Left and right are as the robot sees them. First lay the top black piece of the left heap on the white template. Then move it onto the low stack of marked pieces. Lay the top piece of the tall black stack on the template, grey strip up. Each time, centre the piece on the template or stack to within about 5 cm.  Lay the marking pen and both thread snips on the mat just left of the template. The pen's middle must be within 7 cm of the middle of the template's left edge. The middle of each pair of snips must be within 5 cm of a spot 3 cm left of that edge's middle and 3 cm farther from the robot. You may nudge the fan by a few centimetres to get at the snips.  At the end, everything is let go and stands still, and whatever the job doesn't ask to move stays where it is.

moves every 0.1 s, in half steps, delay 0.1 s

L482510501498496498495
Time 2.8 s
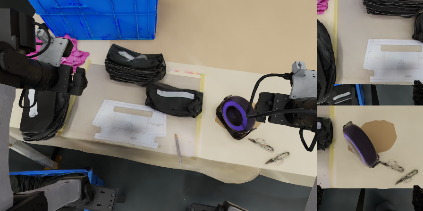C564 R573619295512590541598496479094 L437613325506590544598504480094

L464520501493494497495
L427542501487488494488
L408556504484486490490
L389572505480484487483
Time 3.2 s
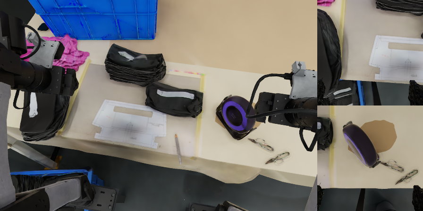C564 R573619295512590541598496479094 L428617324503592540599503488083

L384576509481486485488
L380576510481486483482
L380576510481486483488
L380576510483486482482
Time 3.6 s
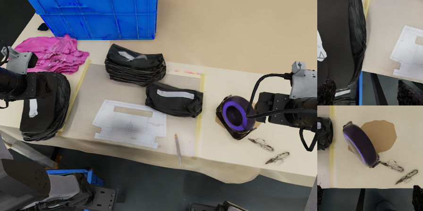C564 R573619295512590541598496479094 L405631324503596527600496504061

L378570512483486484488
L387556515488486488485
L397550516491486491491
L410556509495492493495
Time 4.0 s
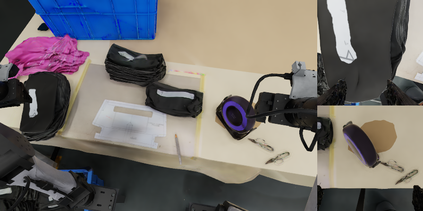C564 R573619295512590541598496479094 L384646325509598515598489516041

L412562505
L426558503
L438550505
L463524510504506501500
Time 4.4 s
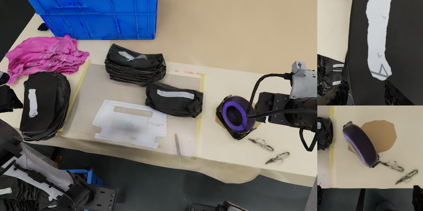C564 R573619295512590541598496479094 L371658325511599512597486521039

L481504509504504501500
L491494507
L495492505
L494494503
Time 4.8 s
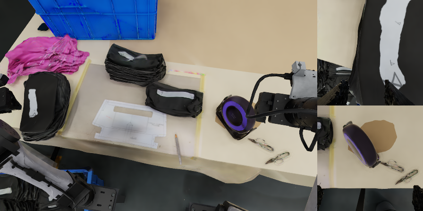C564 R573619295512590541598496479094 L368660326510599513597487520039

L496494503
hold
L504500497
L507502495
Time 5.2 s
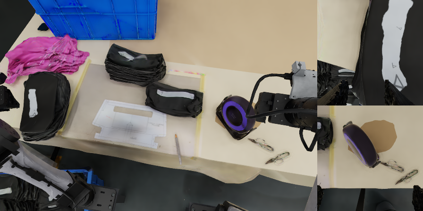C564 R573619295512590541598496479094 L366659327509599515598489519039

L507502495
L507500495
L508500497
L506498499
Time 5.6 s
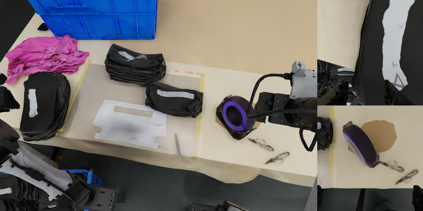C564 R573619295512590541598496479094 L367659326510599514597488519039

L504498499
hold
hold
hold
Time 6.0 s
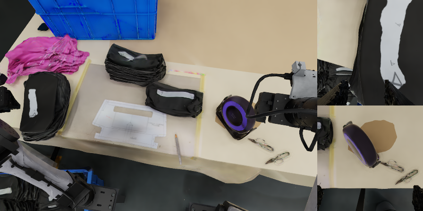C564 R573619295512590541598496479094 L367659326511598514597487519039

hold
L500506500
L500512502500502502500
L500514502
L502520502
L502526502500504502500
L500526502
L499526504
L497526507
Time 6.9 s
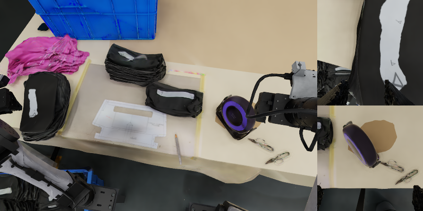C564 R573619295512590541598496479094 L368662326512598513597486518039

L499526504
L499526506503504504500
L499528506
L499526506
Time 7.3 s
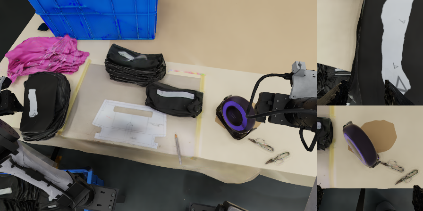C564 R573619295512590541598496479094 L368664325512598513597486518039

L499526506
L499528506
L499526506503504504500
L499528506
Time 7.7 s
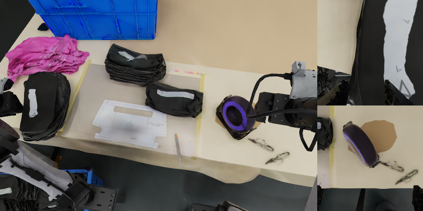C564 R573619295512590541598496479094 L368666325512598513598486517039

L499530506
L499528506
L499530506
L499532506
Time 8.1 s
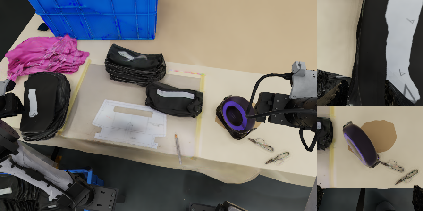C564 R573619295512590541598496479094 L368668326512598513598486516039

L501532504
L501532504
L501536504
L500500500500500500500
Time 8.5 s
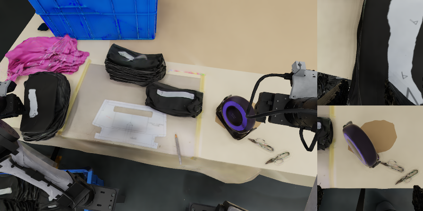C564 R573619295512590541598496479094 L368670326511598514598486516039

L500500500
hold
hold
L498500500
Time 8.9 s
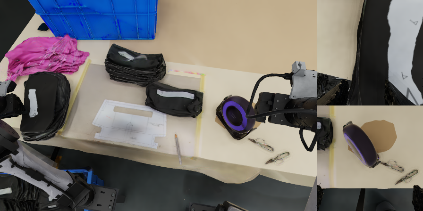C564 R573619295512590541598496479094 L368670326511598514598486516039

L498498500
L498500500500500500461
L500500500500500500461
L498502498498500502484
L499504496498500500492
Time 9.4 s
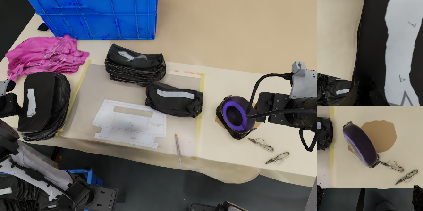C564 R573619295512590541598496479094 L368669326511598515598486516009

L500504498498500500492
L500504498498500500492
L500504498
L500504498
L500504498
L500504498
L500504498
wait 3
L508480499489500508492
L516456498480498515492
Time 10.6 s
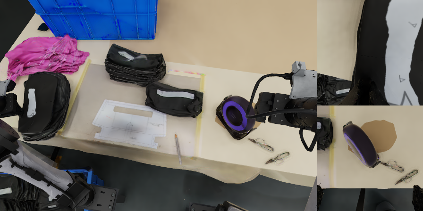C564 R573619295512590541598496479094 L368669326511598514598486516009

L526432498473498522492
L536414501469496525492
L548408499481496521492
L551404492492494517492
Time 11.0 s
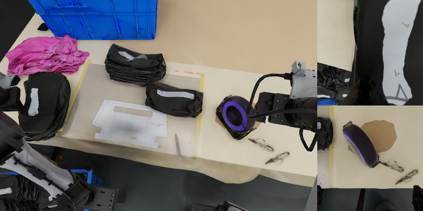C564 R573619295512590541598496479094 L371664328502600502599497514009

L575390491504496516492
L593368498517498518492
L602362503523502517492
L597372502524504515492
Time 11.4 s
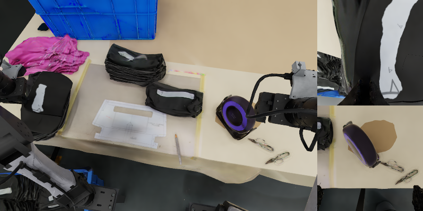C564 R573619295512590541598496479094 L383651330495600502599504512009

L585382497529510516492
L575382499533516519492
L568390496537520521492
L561400489537522521492
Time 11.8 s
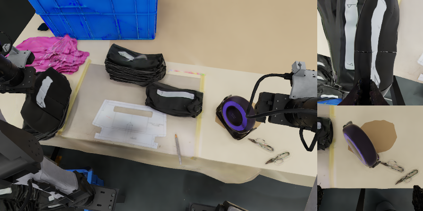C564 R573619295512590541598496479094 L397635331489598515599510504009

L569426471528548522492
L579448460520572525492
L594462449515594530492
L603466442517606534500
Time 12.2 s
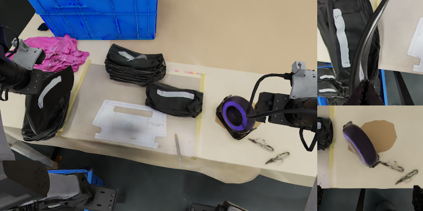C564 R573619295512590541598496479094 L410625325487595527596519481002

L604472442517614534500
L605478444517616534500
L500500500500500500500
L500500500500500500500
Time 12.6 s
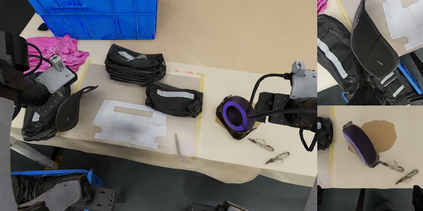C564 R573619295512590541598496479094 L428623315491593536571531437000

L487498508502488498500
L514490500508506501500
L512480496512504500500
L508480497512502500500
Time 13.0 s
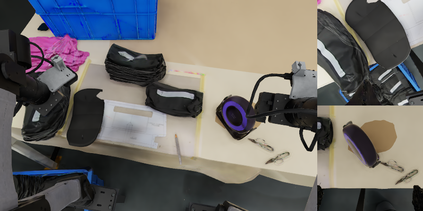C564 R573619295512590541598496479094 L426625317490595531574527438000

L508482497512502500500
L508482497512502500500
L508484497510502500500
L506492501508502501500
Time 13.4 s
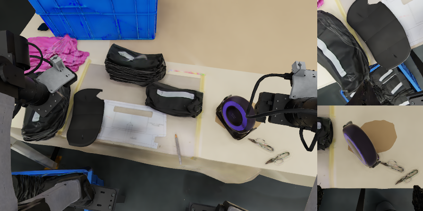C564 R573619295512590541598496479094 L427624316490594533573530439000

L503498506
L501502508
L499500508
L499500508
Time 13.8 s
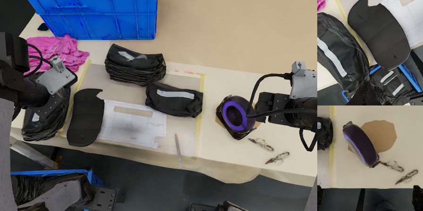C564 R573619295512590541598496479094 L427623315490593535573531439000

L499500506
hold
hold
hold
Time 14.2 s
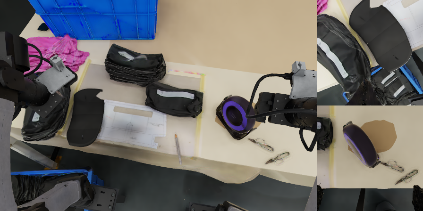C564 R573619295512590541598496479094 L427623316490593536573532439000

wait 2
L495520505495492495514
L489536508495482491507
L480572517489466483512
L471594525487452478506
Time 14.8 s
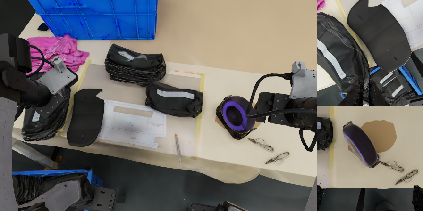C564 R573619295512590541598496479094 L427626316490594534575529441009

L463616536486438474519
L460624542485428470514
L464618542490428471517
L468608541492432473511
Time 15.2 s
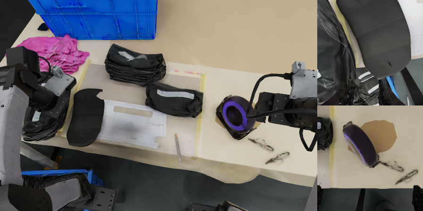C564 R573619295512590541598496479094 L420646319494598520592513462029

L477598534499452482506
L482594531502470490500
L489582522505484495500
L491568522506490497500
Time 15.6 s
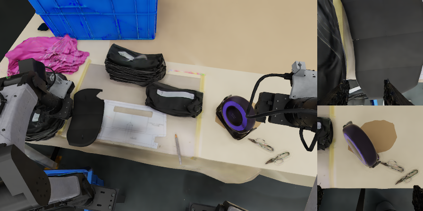C564 R573619295512590541598496479094 L416663322498599515598504483037

L491538518506492497500
L492518515504494497500
L493506509502494498500
L496506501
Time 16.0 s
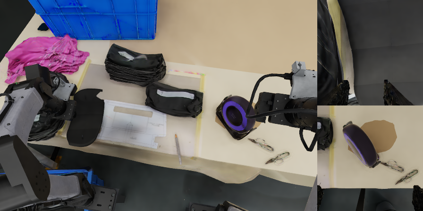C564 R573619295512590541598496479094 L415669325498598518599505484037

L498508498497496496500
L497508496497496496500
L497508494
L499504496
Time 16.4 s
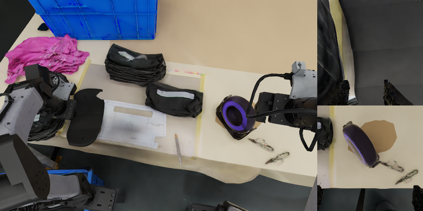C564 R573619295512590541598496479094 L415669325498598518599505485037

L499502496
L502502498
hold
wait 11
L505502493492498499482
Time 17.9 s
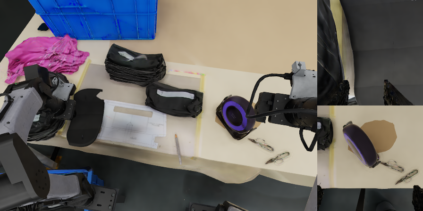C564 R573619295512590541598496479094 L415670325499598518599504486037

L509504491488496500482
L511502490486496500490
L509500493490498501500
L507498495495500505500
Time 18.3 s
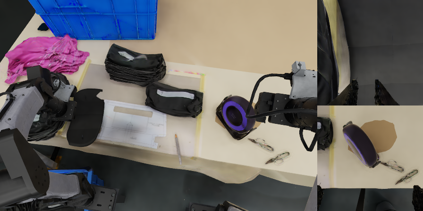C564 R573619295512590541598496479094 L416672323501599513599501488020

L506500499
L504504497
L500510498
L498512500
